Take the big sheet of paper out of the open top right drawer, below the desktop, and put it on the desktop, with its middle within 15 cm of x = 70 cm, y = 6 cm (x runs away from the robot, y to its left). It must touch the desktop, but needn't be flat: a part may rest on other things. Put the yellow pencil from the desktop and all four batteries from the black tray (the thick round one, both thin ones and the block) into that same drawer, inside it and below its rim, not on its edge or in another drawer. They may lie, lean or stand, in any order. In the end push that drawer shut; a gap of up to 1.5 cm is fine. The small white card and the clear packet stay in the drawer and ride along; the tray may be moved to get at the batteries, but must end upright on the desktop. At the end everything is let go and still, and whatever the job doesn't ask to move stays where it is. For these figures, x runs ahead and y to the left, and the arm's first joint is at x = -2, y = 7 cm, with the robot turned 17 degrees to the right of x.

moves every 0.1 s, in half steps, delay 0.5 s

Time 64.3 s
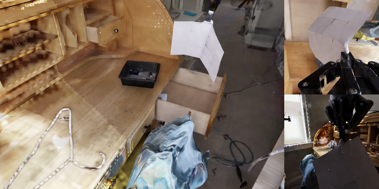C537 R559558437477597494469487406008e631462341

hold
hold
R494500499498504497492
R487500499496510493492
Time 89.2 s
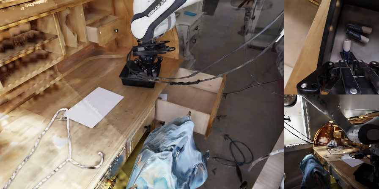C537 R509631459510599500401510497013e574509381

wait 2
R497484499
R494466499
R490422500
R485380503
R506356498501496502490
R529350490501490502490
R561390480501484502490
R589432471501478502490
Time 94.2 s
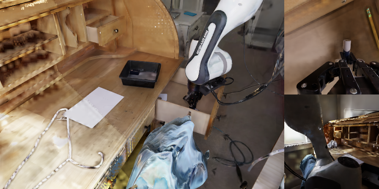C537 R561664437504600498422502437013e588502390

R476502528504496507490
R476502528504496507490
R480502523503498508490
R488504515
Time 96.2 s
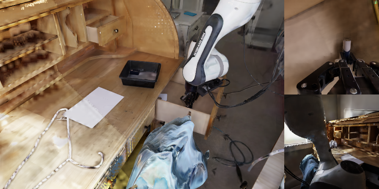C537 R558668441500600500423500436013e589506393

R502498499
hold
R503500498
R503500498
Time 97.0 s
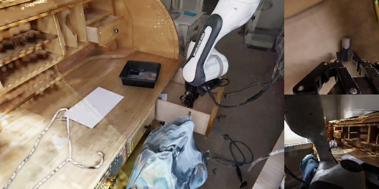C537 R558667441500600501424501436028e588505392

R495424496498490501500
R494388494500484500500
R493358493500476500500
R496344491500472500500
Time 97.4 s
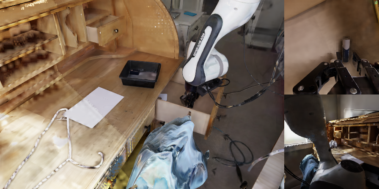C537 R558667441501600500423501436028e588505392

R502338489500470500500
R505340489502470499500
R499346491502470499500
R490352492502468499500
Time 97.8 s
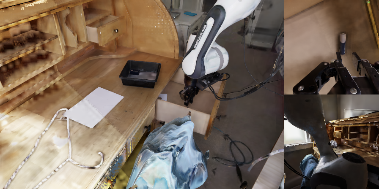C537 R556658442500600500424500435028e590499389

R464366497502464499500
R442378503502460499500
R422414509502460499511
R411444519502462499511
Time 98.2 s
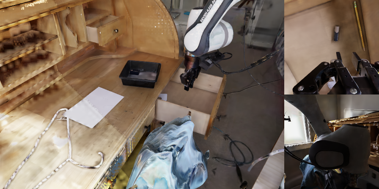C537 R553635442500600499431499427028e597484379

R409470526503464498508
R408494531503466498506
R404510536503466498506
R399520540501468497500
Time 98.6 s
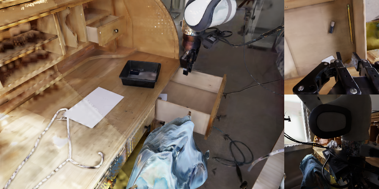C537 R547614440499600499442499419029e603475369

R395526542501468497509
R395526545502470499509
R402526545502472499506
R420524539502476499500
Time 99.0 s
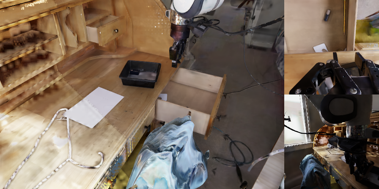C537 R536605440499600499453499412040e602474367

R438534537503480498500
R453542534503482498500
R464546532502484499500
R469544529502486499500
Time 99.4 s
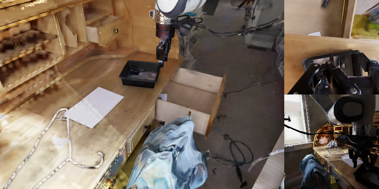C537 R520606442499600499465499406054e595480371

R473540528502488499500
R475534527502488499500
R475532524502488499500
R477530523503488501500
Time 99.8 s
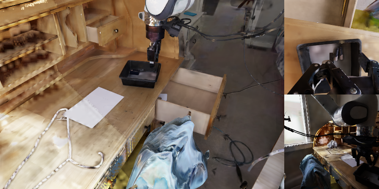C537 R512608444500600499471499404054e590485375

R477530523503488501500
R481528522503488501500
R484524523503490501500
R487520523504490499500
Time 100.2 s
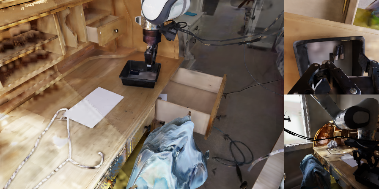C537 R510612444500600499473499404054e588488377

R489516522504492499500
R487516521503492501500
R489516519503492501500
R491516518503492501500
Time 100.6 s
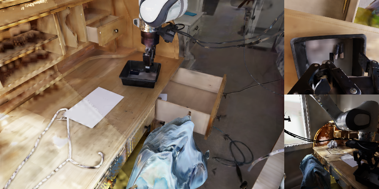C537 R508614445500600498474499403054e586490378

R493512514
R494506509
R496500505
hold
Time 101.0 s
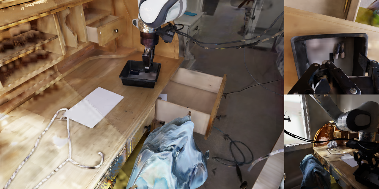C537 R507615445500600499476499403054e586491378

R501496502
hold
hold
R502498496
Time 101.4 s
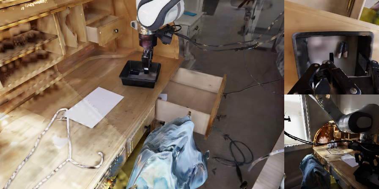C537 R506617447501600500479500402054e585493379

R502500496
R504500495
R505500497
R505500497
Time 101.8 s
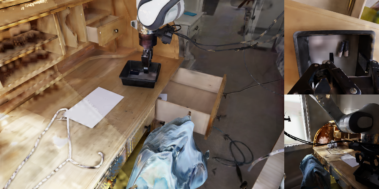C537 R506616448500600500479500402054e585494380

R502508496
R502514496
R498534497
R496548498
R494546499
R494548502
R494542502
R492534503
R493530504
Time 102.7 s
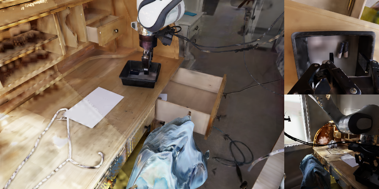C537 R506618447500600500479500402054e585494380

R492526506
R492524506
R492524506
R492524506
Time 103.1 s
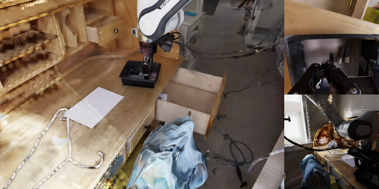C537 R506625447500600500479500402054e583497381

R490524507
R491518508
R491514508
R490508510
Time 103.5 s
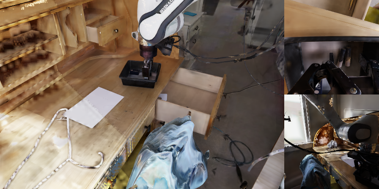C537 R506628446500600500479500402054e583498382

R491508508
R491508508
R491508508
R491508508
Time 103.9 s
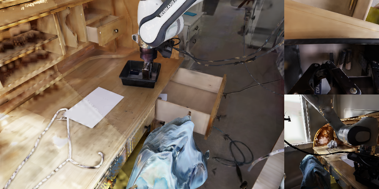C537 R507630446500600500479500402054e582499383

R493506504
R497504502
hold
R502502496
R504502495
R504502495
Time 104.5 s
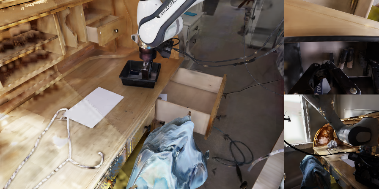C537 R506631447499600500479500402054e582500383

R504502495
R504502495
R504502495
R504502495
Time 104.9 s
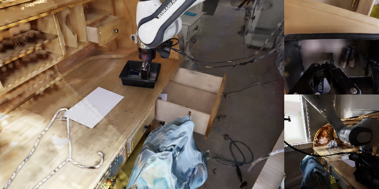C537 R505631448499600501479501402054e581501383

R502502496
R502502496499500498460
R502502496499498498460
R503502498500498500460
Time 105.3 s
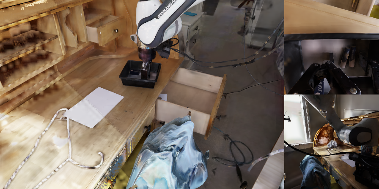C537 R505631448500600501479501402054e581501383

R504504502500500500460
R503502505500500500470
R505502504500500500480
R506502506500500500481
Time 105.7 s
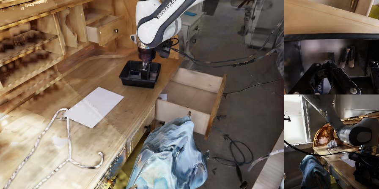C537 R505631447500600500479500402045e581501383

R505502504500500500481
R505502504500500500481
R505502504
R505502504
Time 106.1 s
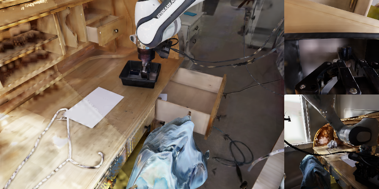C537 R505631447501600500479500402019e581501383

R505502504
R505502504
R505502504
R505502504
R505502504
R505502504
R505502504
R505502504
R504502502
R504502502
R504502502
R504502502
R504502502
R504502502
R504502502
R504484502
R504464502
R504420502
R503374501
R527346501
R553336500
R582374495
R600416490
R608450485498496504490
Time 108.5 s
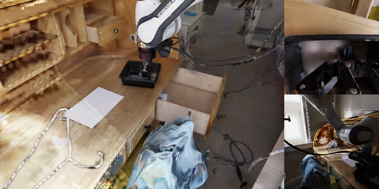C537 R506629448502600500479500402019e582500382

R579468481498496504490
R573470482499496506490
R569468484500494507490
R579466488500494510490
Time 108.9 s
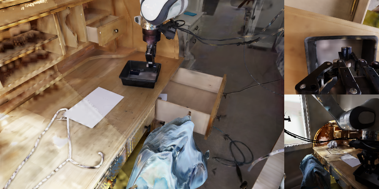C537 R512612451502600501477502403019e588490379

R560464488500494510490
R564468491500496510490
R566474491501496509490
R576480492502496511490
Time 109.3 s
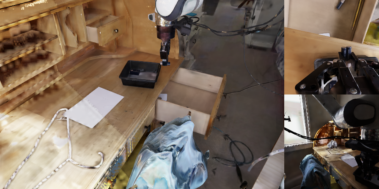C537 R527610451504600500476501403019e594484377

R557478491502496511490
R554492490502496511490
R552504491501496509490
R559518494501496509490
